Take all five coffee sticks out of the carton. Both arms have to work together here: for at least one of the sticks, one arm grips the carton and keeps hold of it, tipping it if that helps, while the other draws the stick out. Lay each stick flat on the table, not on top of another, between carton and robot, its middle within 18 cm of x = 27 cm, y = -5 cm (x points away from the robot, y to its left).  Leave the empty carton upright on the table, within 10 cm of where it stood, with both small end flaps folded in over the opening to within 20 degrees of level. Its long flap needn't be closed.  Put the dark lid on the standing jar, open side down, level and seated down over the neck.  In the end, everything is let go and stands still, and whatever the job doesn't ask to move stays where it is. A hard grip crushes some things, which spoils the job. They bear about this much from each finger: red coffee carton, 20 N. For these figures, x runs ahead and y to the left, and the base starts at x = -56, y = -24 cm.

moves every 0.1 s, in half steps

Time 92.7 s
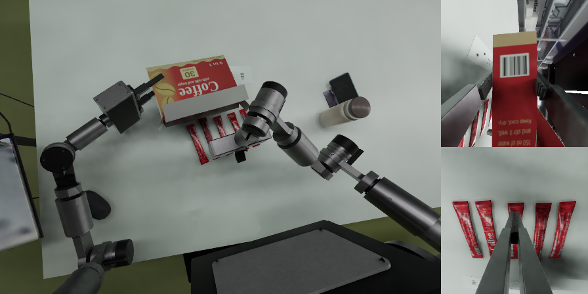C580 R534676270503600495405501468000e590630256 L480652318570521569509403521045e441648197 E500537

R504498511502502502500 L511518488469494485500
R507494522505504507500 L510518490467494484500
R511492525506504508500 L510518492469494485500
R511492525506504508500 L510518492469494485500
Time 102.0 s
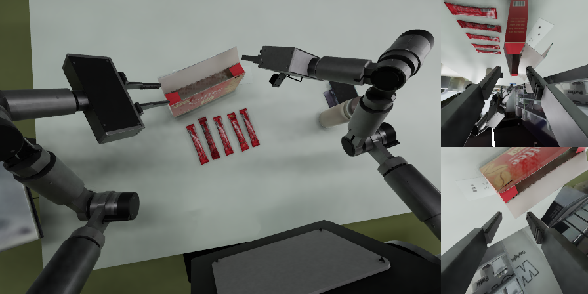C580 R539630327447572544416448485039e615630271 L484630300566568533455501589040e448630233 E500537

hold
hold
hold
hold
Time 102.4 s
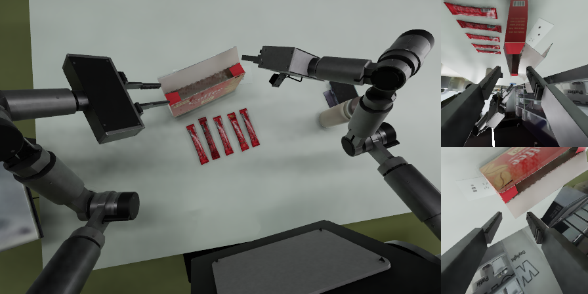C580 R539630327447572544416448485039e615630271 L484630300566568533455501589040e448630233 E500537

hold
hold
hold
hold
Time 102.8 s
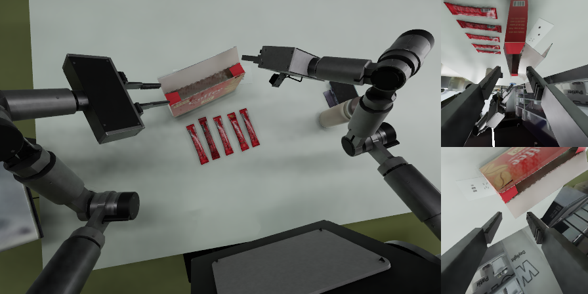C580 R539630327447572544416448485039e615630271 L484630300566568533455501589040e448630233 E500537

hold
hold
hold
hold
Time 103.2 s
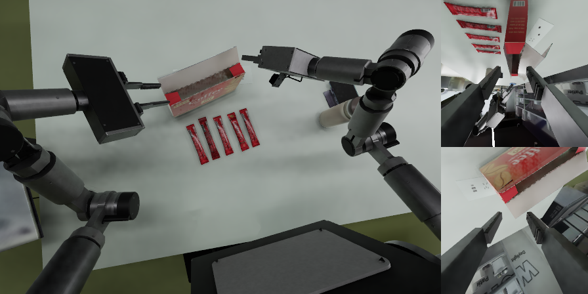C580 R539630327447572544416448485039e615630271 L484630300566568533455501589040e448630233 E500537

done
